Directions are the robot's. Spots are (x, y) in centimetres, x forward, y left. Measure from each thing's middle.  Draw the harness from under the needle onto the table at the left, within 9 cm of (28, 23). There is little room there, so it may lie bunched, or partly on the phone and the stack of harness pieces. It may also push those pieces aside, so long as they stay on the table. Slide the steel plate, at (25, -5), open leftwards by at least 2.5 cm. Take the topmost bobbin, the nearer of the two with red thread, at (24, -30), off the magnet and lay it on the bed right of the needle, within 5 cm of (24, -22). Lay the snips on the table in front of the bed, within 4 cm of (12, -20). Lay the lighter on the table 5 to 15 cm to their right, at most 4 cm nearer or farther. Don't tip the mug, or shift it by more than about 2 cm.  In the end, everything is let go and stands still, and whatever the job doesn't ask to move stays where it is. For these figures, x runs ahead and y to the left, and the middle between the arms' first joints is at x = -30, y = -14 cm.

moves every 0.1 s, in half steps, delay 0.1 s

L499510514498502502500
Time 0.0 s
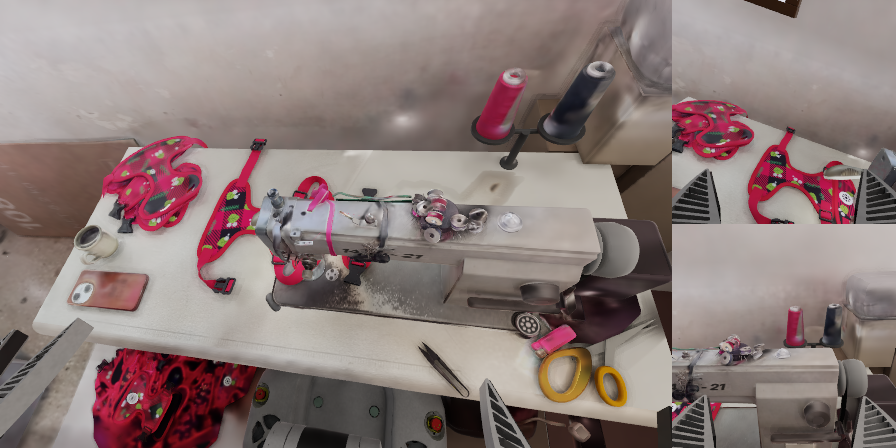C561 R539577250514537592599502484119e494538092 L407580267510536593596471501119e402538104

L497520528494506506500
L498530548492508508484e435580559
L501532562492510508484e422590580
L505534564492514510494
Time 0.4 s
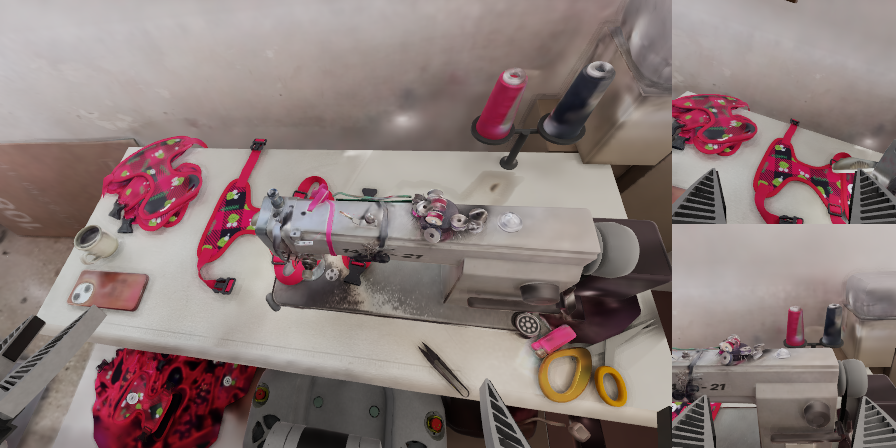C561 R539577250514537592599502484119e494538092 L406587275512542590597477498101e395550114

L503532564492514510490
L501534566492512510489
L499532566492510510495
L499534564490510510489
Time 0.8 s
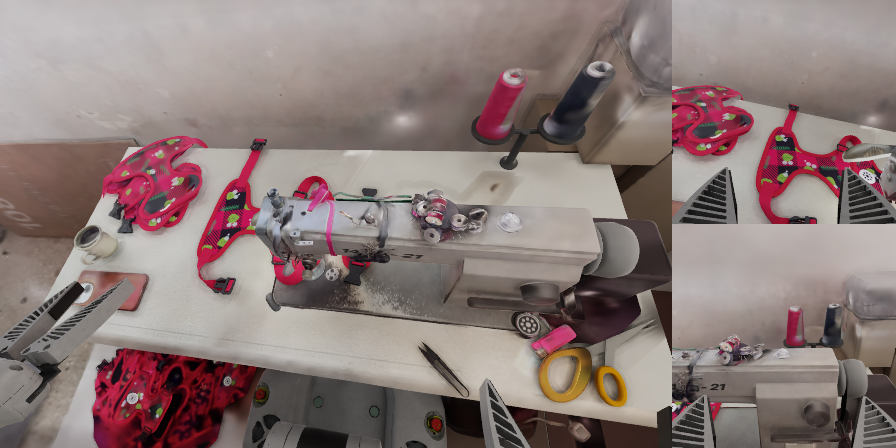C561 R539577250514537592599502484119e494538092 L406596287516549586598484491090e384564132

L497534566490512510489
L495532564492512510495e446520599
L497532564492512510488e444510595
L495538564491512512488
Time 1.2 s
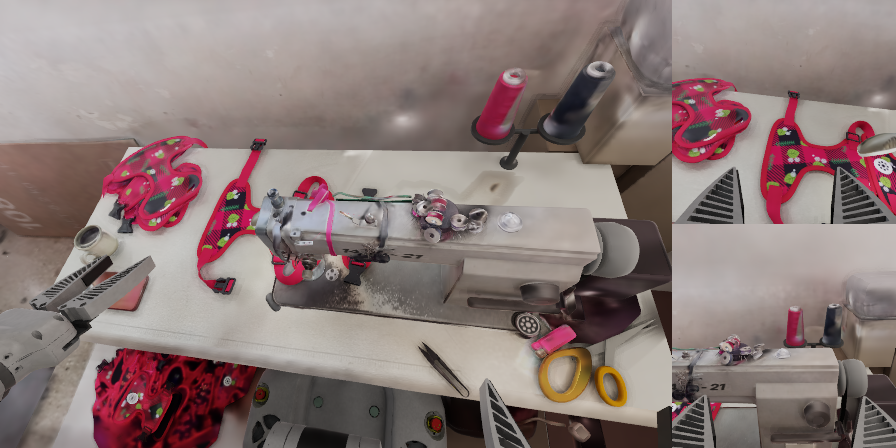C561 R539577250514537592599502484119e494538092 L405604299518556581598490485072e376570152

L497536562491510512495
L497534562490510510484
L493538562490510508484
L491538562490508508493
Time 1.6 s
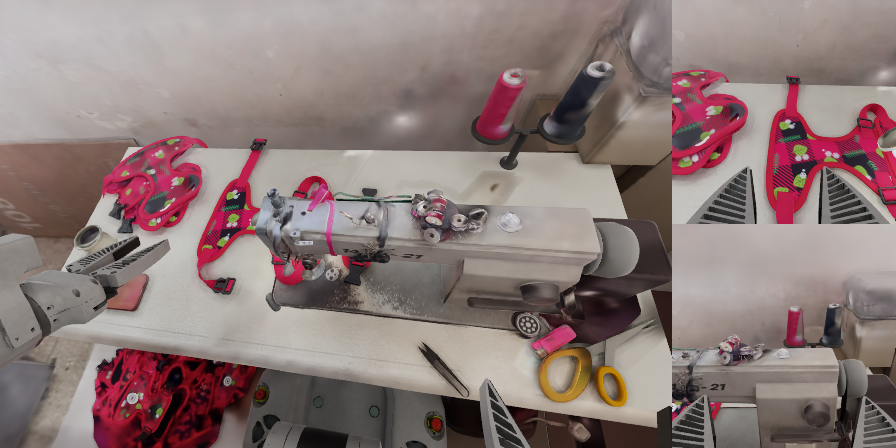C561 R539577250514537592599502484119e494538092 L406611309520563575597494478052e369570168

L493540560488506509500
L495540560488506507500e474474589
L493538558488504505500e474470583
L491540558488500501492
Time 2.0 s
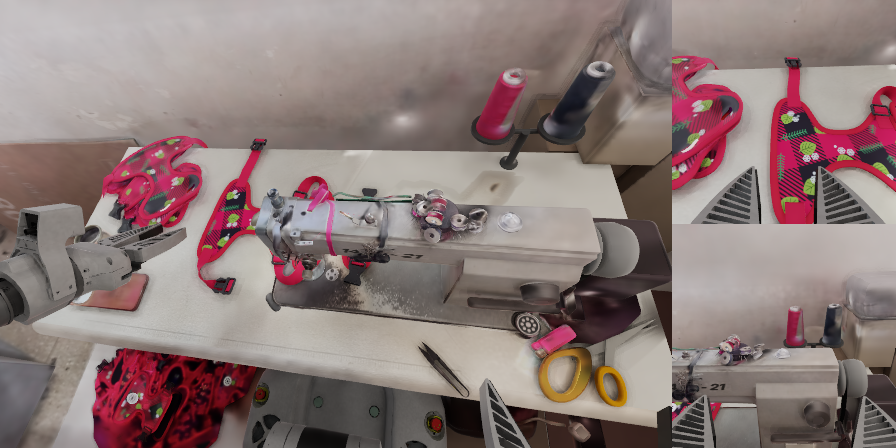C561 R539577250514537592599502484119e494538092 L406621319521570568596496474048e365567185

L499540558488498497492
L504538552488500497500
L502520536492500498500
L497514532494498498494
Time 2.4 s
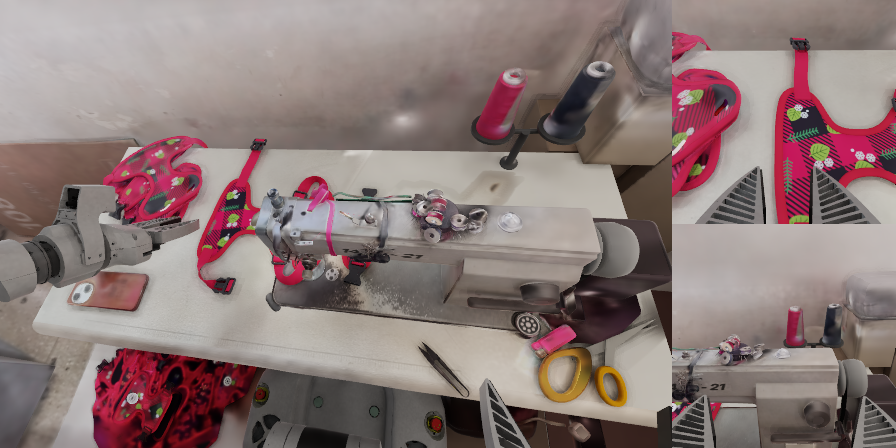C561 R539577250514537592599502484119e494538092 L406630328522576561596493474039e365563199

L501522528494498496494e496478540
L501520526494498496500e494476536
L493514524496498498500
L499510520496498498500
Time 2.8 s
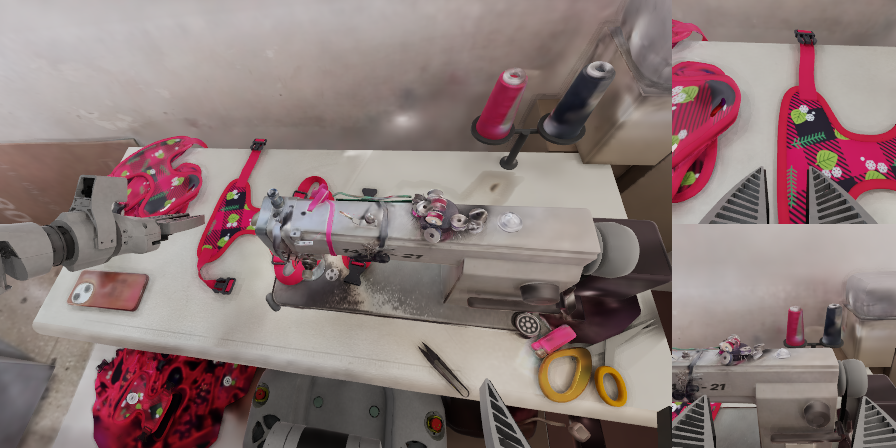C561 R539577250514537592599502484119e494538092 L406635333523578558596490476033e365559207

L503508514
L505506512498500498500
L504508510
L502506510498498498500
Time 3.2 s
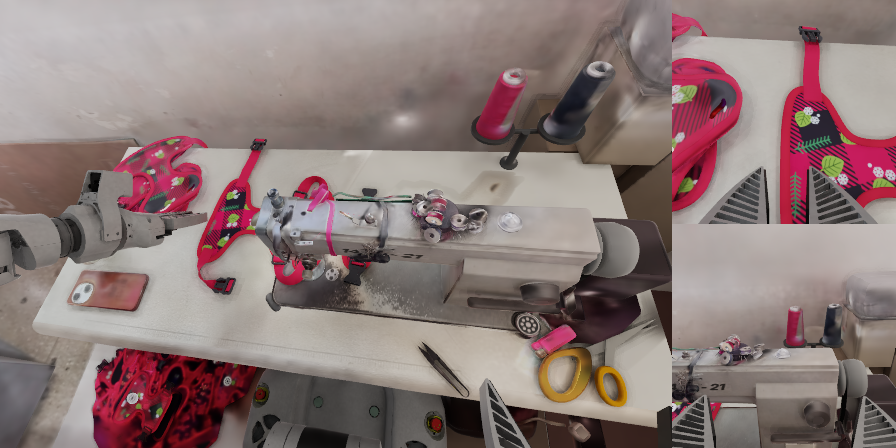C561 R539577250514537592599502484119e494538092 L406637335524579556596488476033e365557211

L500508510e493482518
L500508510498500500500e491478518
L488502509
L496498506
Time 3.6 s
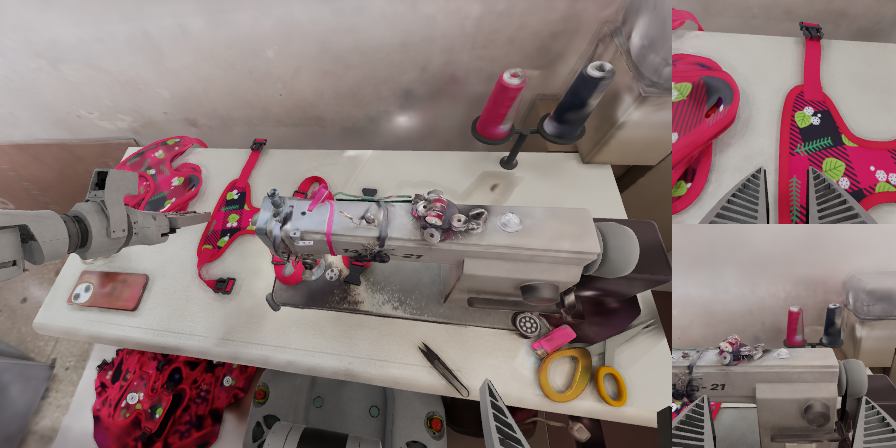C561 R539577250514537592599502484119e494538092 L406639337524580555596487477033e365555213

hold
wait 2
L502502502
L502506502
L502510502
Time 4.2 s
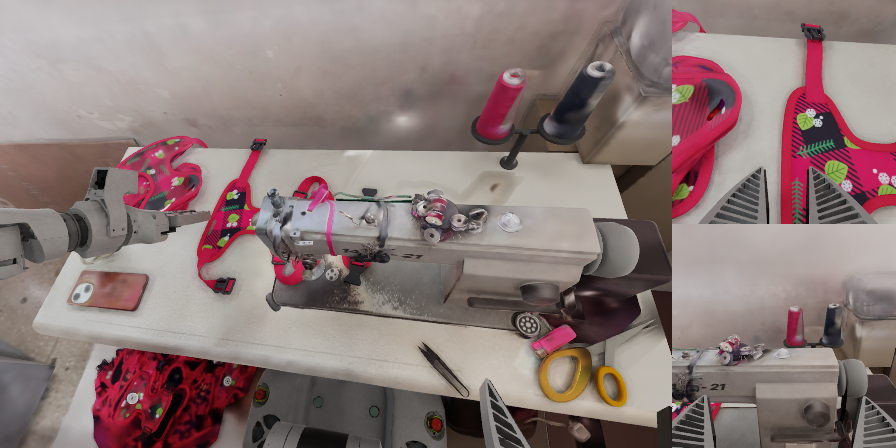C561 R539577250514537592599502484119e494538092 L406639337524580555596487477033e365555214

L502512502
L500512502
L500510502e492490506
L500506500e490488506
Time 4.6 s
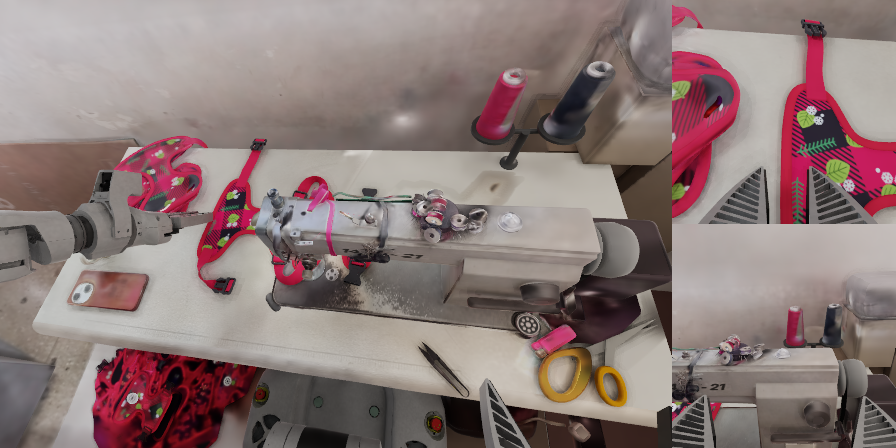C561 R539577250514537592599502484119e494538092 L408642337525580554596486477033e365555214

L490504504
L496508502
L500512502
L502512502498502500500
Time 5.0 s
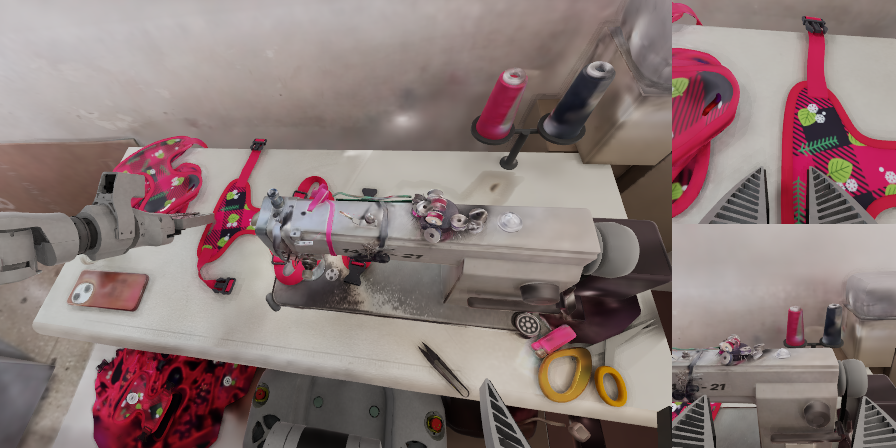C561 R539577250514537592599502484119e494538092 L407643337524580555596487477033e364553215

L500508502
L496502504
L496504502
L496506500
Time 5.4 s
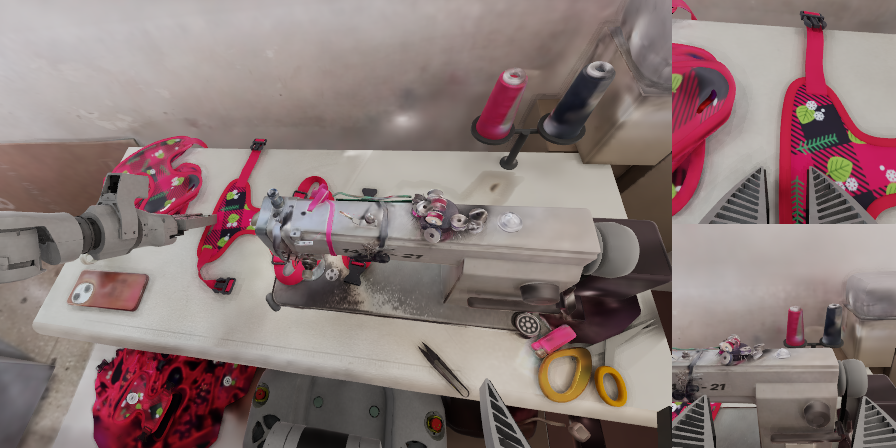C561 R539577250514537592599502484119e494538092 L407644337525581554596486476033e364553216

L496506500
L496506500
L498506500
L498506500
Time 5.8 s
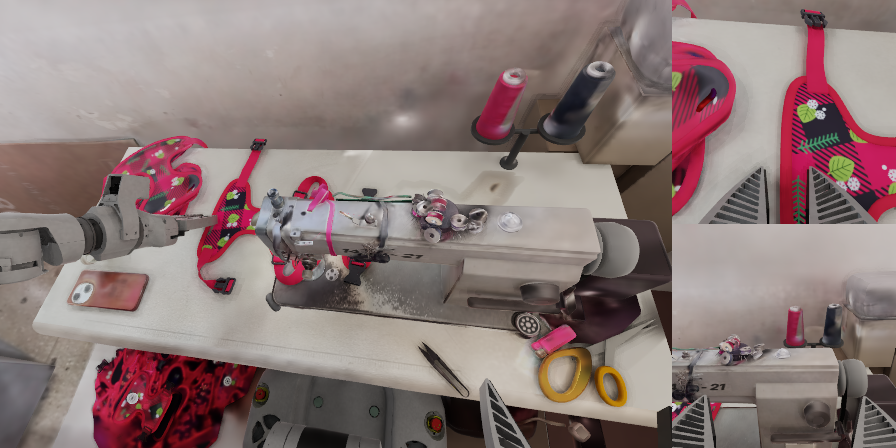C561 R539577250514537592599502484119e494538092 L407645338525581554596486476033e364553216

L498508500
L500500500
L500500500
hold
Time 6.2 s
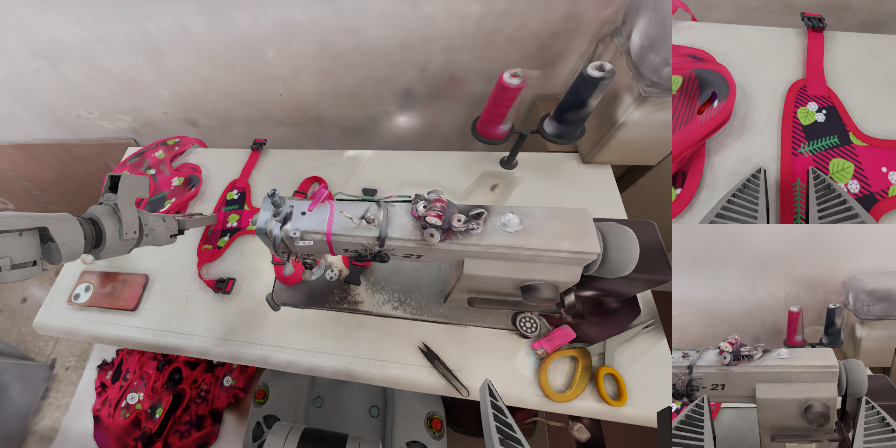C561 R539577250514537592599502484119e494538092 L407644338525580554596487476033e364553216

hold
L500506498
L500508498
L498504500500500500467
L498502500500500500467
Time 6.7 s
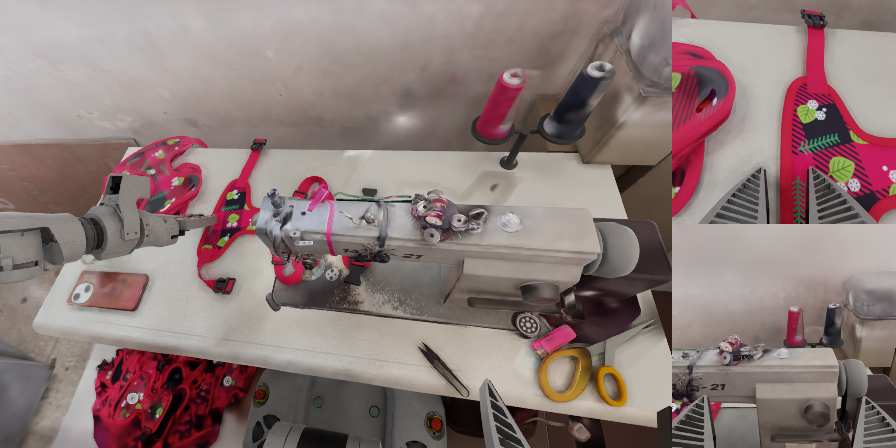C561 R539577250514537592599502484119e494538092 L408645338525580554596487476014e364553216

L498502498500500500487
L498504496500500500493
L498504498500500500493
L498502498500500500493
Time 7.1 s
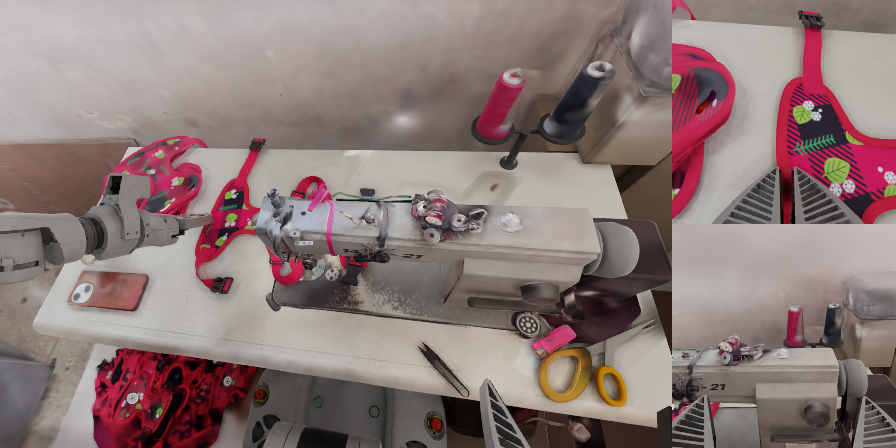C561 R539577250514537592599502484119e494538092 L407645338525580554596486476008e364553216

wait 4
L496486500500500504493
L494472500500500510493
L490438502503500520493
L492412506505500526493
L496400508505502526493
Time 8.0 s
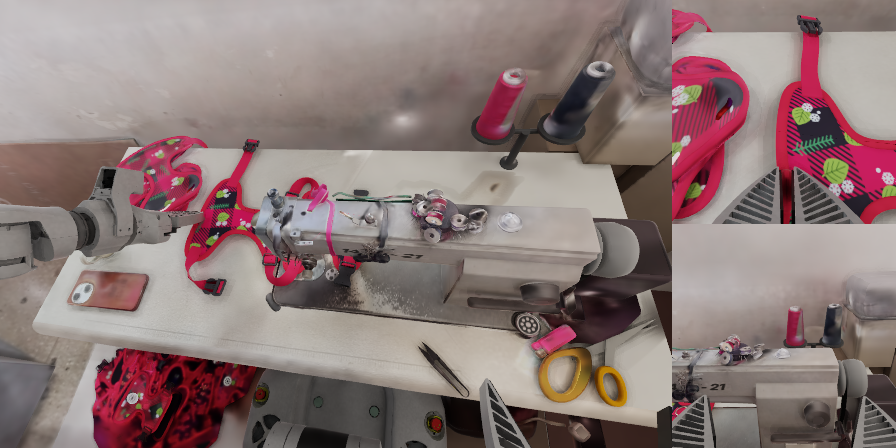C561 R539577250514537592599502484119e494538092 L404638337515582555597498477008e364553216

L496402506505502524493
L490400506505502520493e471448531
L476402507505502520493
L451396512505498520493
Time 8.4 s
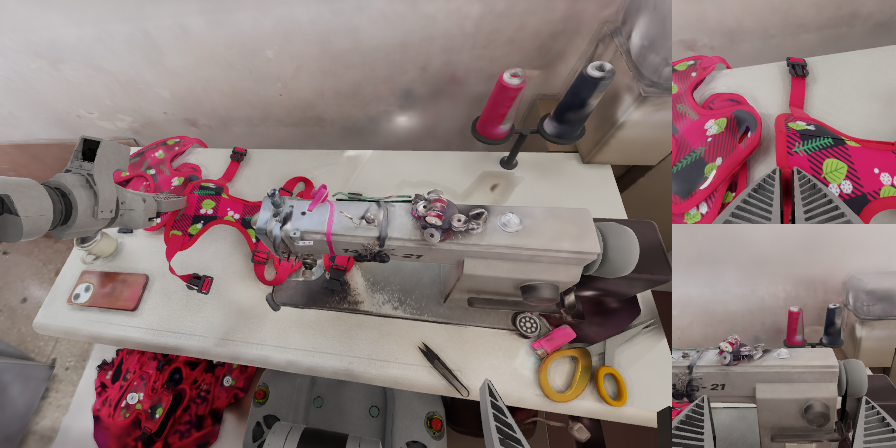C561 R539577250514537592599502484119e494538092 L403621337503583556596513475008e364548220

L453394512507498518493
L448400510507498516493
L444408507505500514493e463420512
L432418503505500512493e458418500
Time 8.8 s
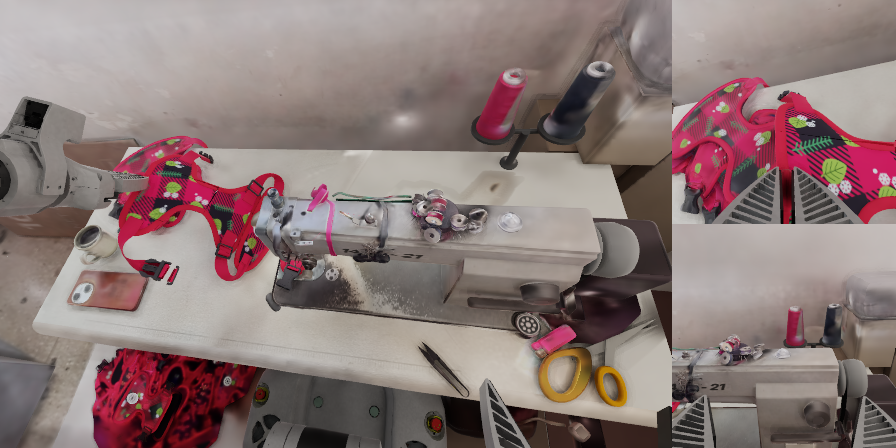C561 R539577250514537592599502484119e494538092 L394602336493582557593526475008e355532224

L420420506504498510493
L424438502502498508493
L432454495
L448468494e469444473
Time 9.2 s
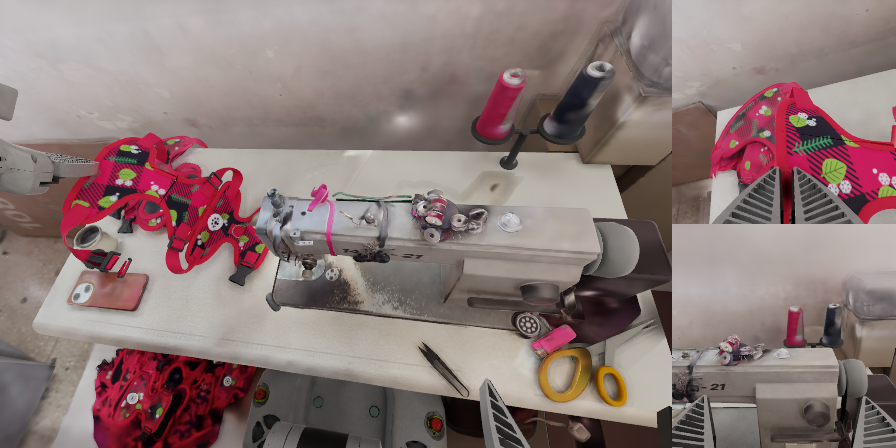C561 R539577250514537592599502484119e494538092 L380591336488580558592530477008e349521222

L441486487502500504493e466446462
L433496481504500504493
L467530474
L505558472
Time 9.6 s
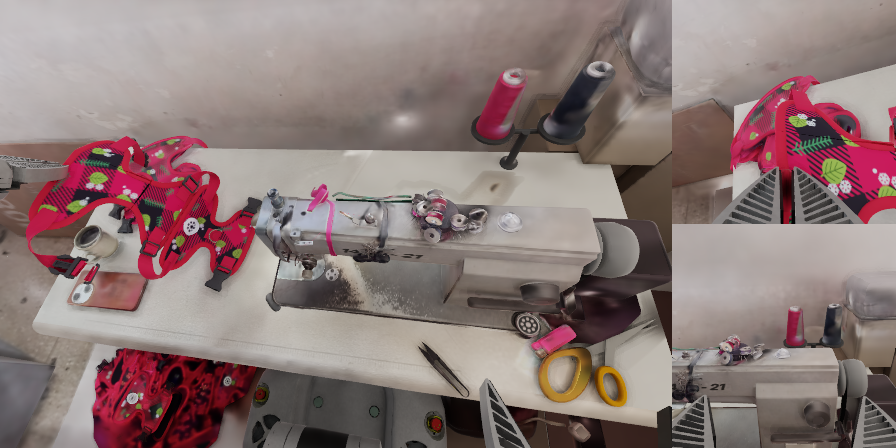C561 R539577250514537592599502484119e494538092 L370590333488580559592532476008e343513215

L523556477
L527550481e500506496
L535554482e502512500
L533544484
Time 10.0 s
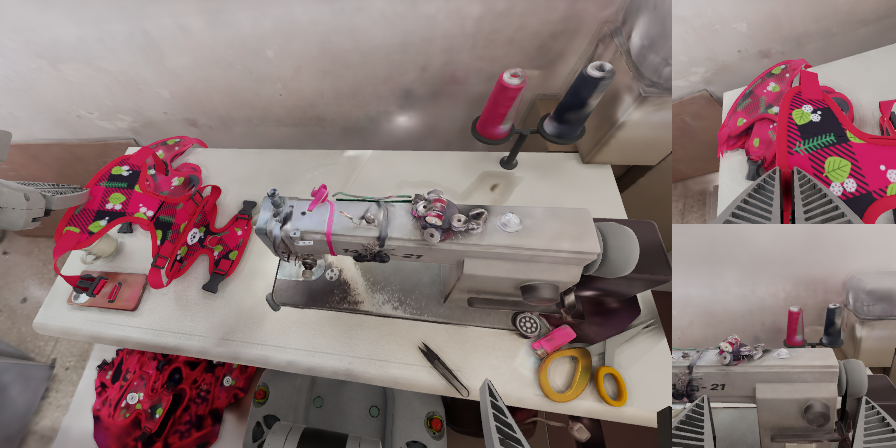C561 R539577250514537592599502484119e494538092 L374601329487580559591533476008e342515213

L539546486500500494493
L547552486500500494493
L541546486
L545544488500500494493
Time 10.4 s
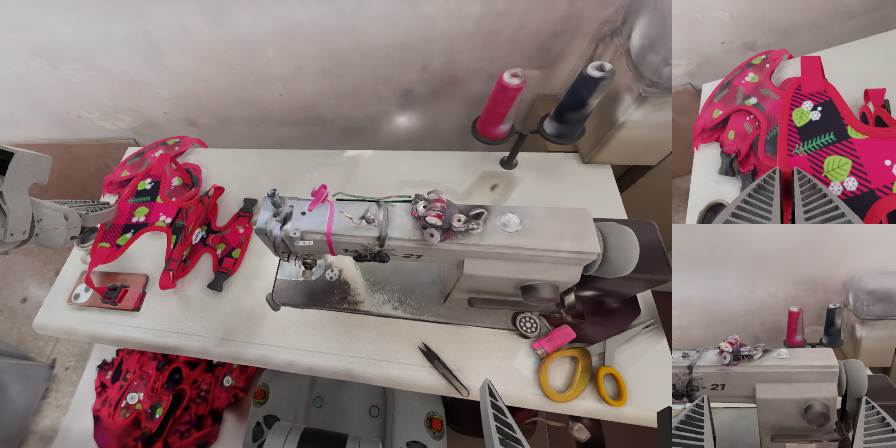C561 R539577250514537592599502484119e494538092 L382612325489580559592530476008e344520213

L552548490500500494493
L544542490
L544542492500500494493
L548546494500498492493
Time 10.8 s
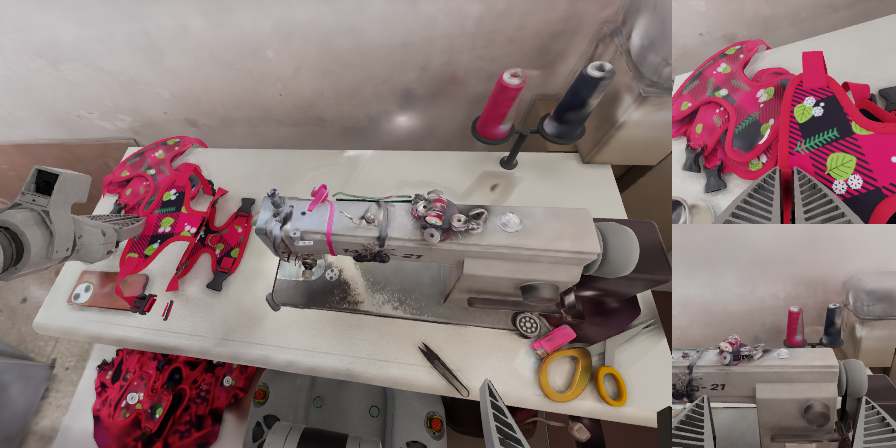C561 R539577250514537592599502484119e494538092 L390620323491580559593527476008e346527214

L540538492
L534534494
L532534497500500496493
L536534494
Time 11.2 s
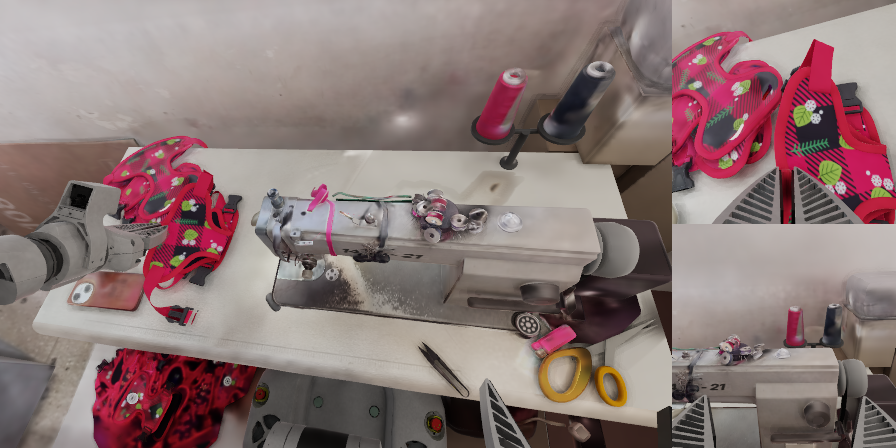C561 R539577250514537592599502484119e494538092 L396627322493581558594525476008e348531215

L522520497
L518518497500500496493
L514516499
L518518497
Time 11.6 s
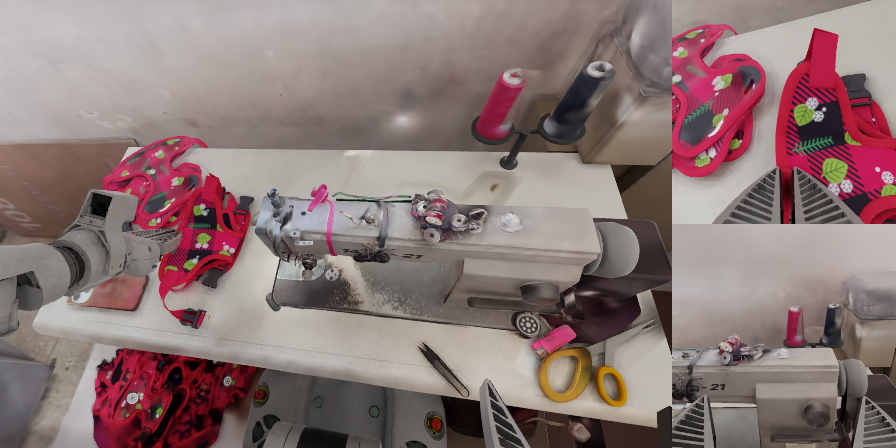C561 R539577250514537592599502484119e494538092 L401632321495581558594523476008e350535216

L516514497
L512512499
L510510500502500498493e506518494
L510508500e506516494
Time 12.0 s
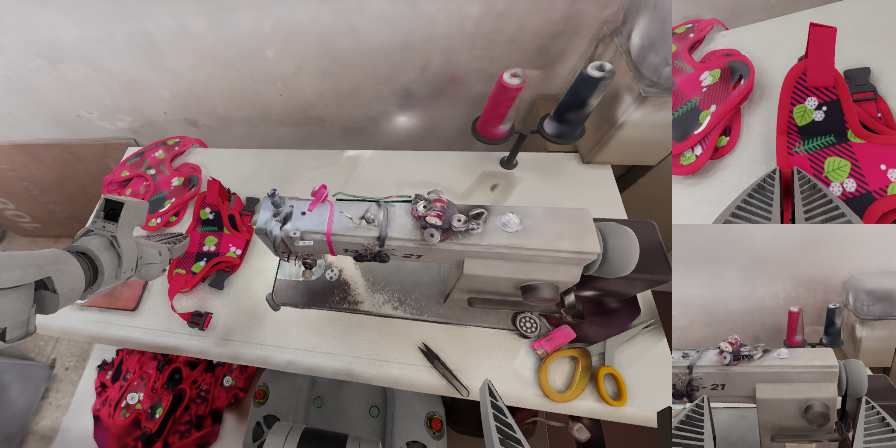C561 R539577250514537592599502484119e494538092 L403635321496581558595522476008e352537216

L512512495
L512510497
L510508498
L506502500
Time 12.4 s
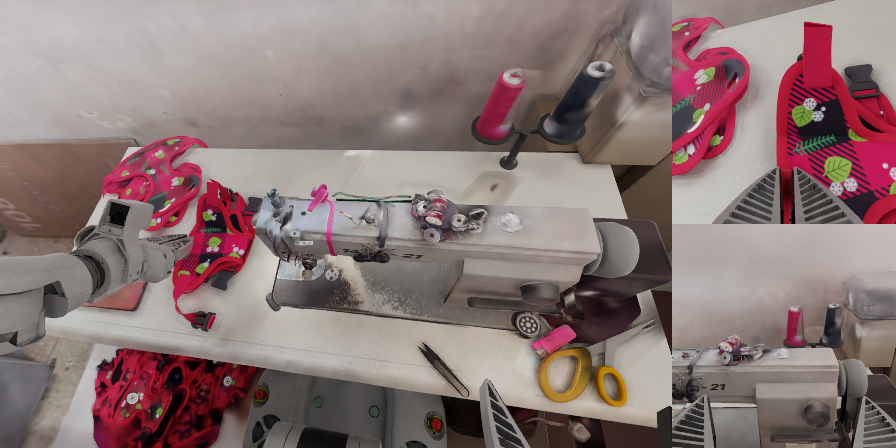C561 R539577250514537592599502484119e494538092 L404636320496581558595522476008e352539215

hold
hold
hold
L492500502500498496493
L480502501
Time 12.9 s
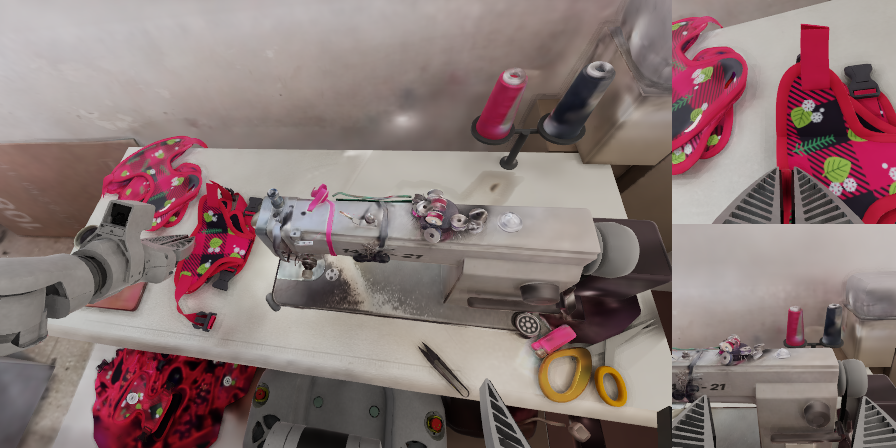C561 R539577250514537592599502484119e494538092 L405637320497581558595521476008e351538214

L454504500500500496493
L436506499498500494493
L448502500
L454502502500498498493
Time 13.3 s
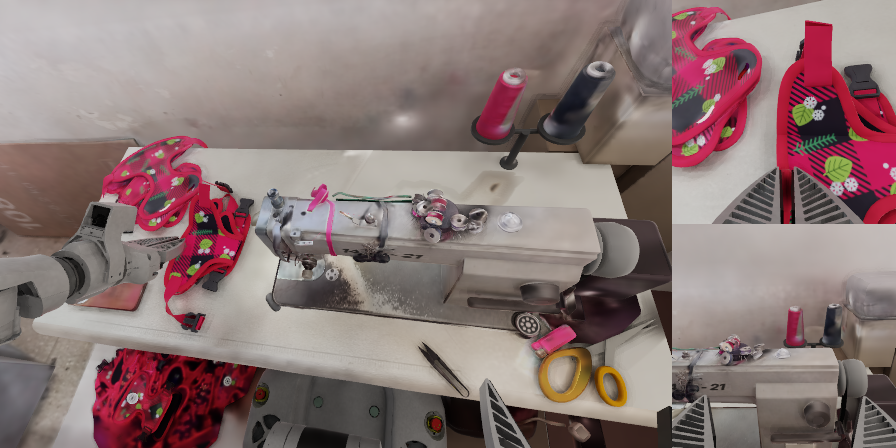C561 R539577250514537592599502484119e494538092 L397638320500582557595517476008e348534212

L458502502
L448502502500498498493
L470502501
L474500501
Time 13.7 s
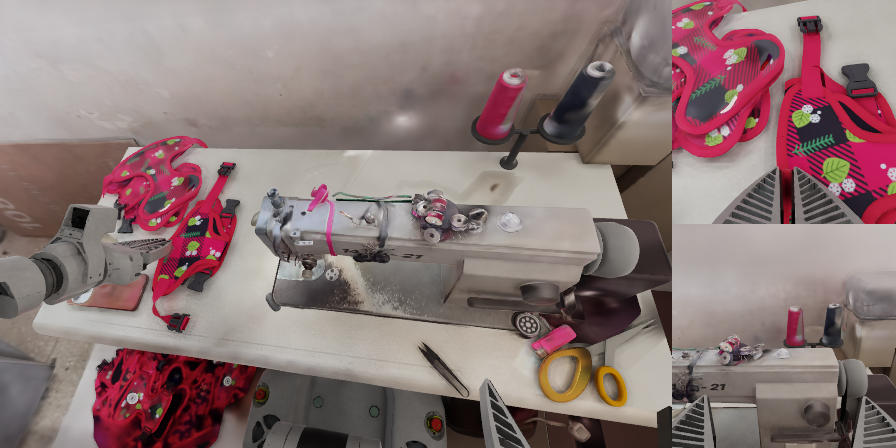C561 R539577250514537592599502484119e494538092 L390638320501582557596515476008e345530210

L476500501502500498493
L474500503
L478500501500500498493
L482498503
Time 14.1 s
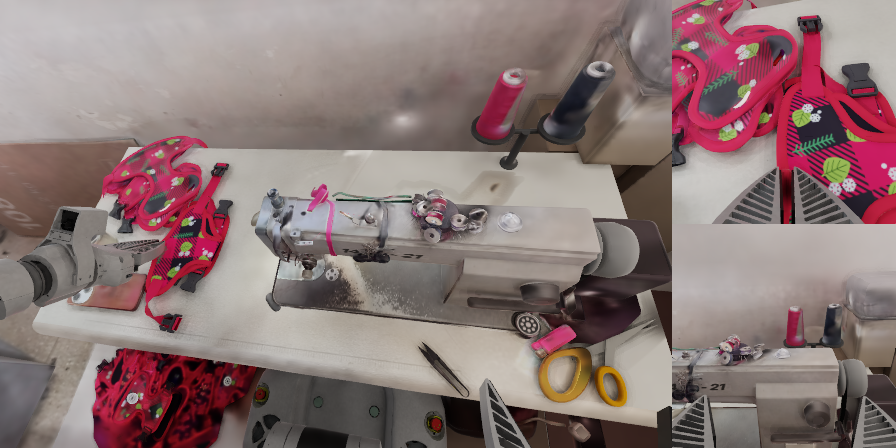C561 R539577250514537592599502484119e494538092 L386639320503582557596514476008e344528208

L482498503e498504490
L484498503e498508490
L490508494
L488506497498500498493
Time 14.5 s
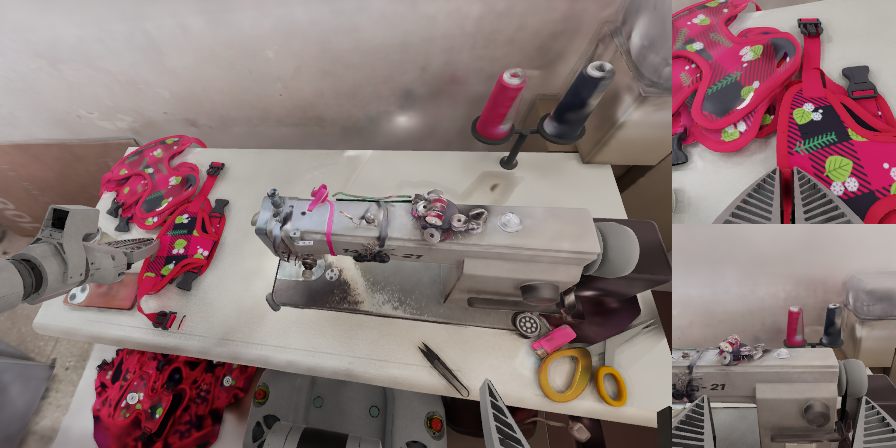C561 R539577250514537592599502484119e494538092 L383639320503582557596513476008e343528207

L490500500
L492498502
L496496504
L496496504
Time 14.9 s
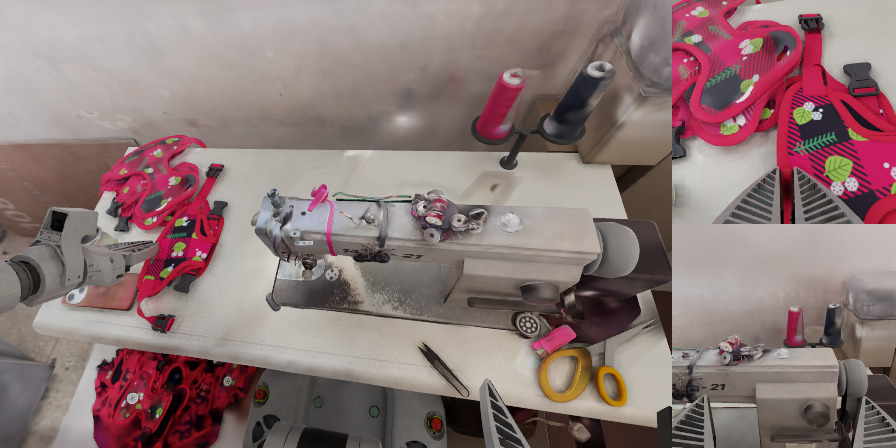C561 R539577250514537592599502484119e494538092 L382639320504582557596512476008e343528207

L496496504
L496496504
L498496504
L498496502
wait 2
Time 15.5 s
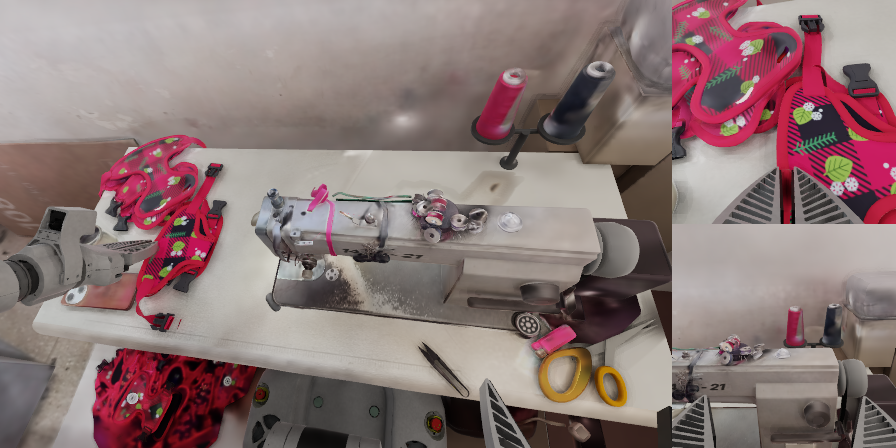C561 R539577250514537592599502484119e494538092 L382639320504582557596512476008e343528207

hold
hold
R496500506 L502502500500500500517
R493502512 L502502500500500500517
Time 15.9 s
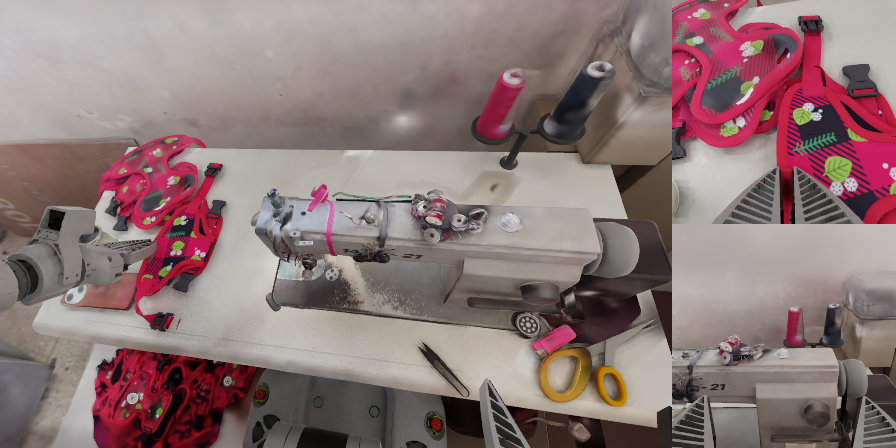C561 R539577250514537592599502484119e494538092 L381639320504582557596512476009e343527207

R485504527504502498488 L504484496500500500514
R480504539506502498488 L508468492
R480502541506500498486 L527458487502506496500
R482502537504502498492 L545456486504512492500
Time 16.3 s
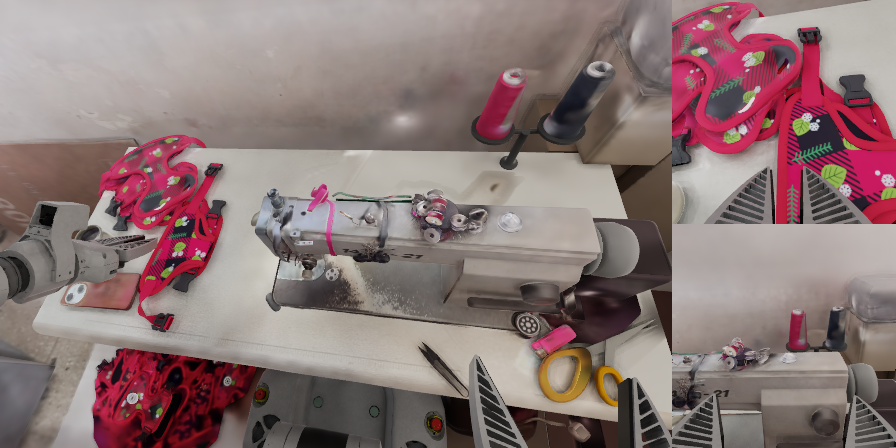C561 R535578256515534593599501483102e495543095 L384632320505581558596512475023e341525205

R485504527 L543464488504512492500e491494476
R485504529504500500491 L554484492505516488500e495510476
R484504535506500500491 L571510485505522484500
R487500529 L555508487505518488500
